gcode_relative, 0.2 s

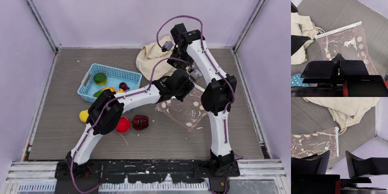R 457 -199 170, 32 -7 -94, 75 -59 30, 59. L 341 -192 111, 45 -65 -61, -83 -56 -1, 0. Camera -181 16 943, 52 -1 -86, -1 -100 0

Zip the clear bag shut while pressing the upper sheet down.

T1 G91 G1 X0.0 Y0.0 Z0.0 A0.0 B0.0 C0.0 S59.9
T2 G91 G1 X2.5 Y-2.3 Z6.5 A-1.0 B-0.5 C-0.1 S0.0
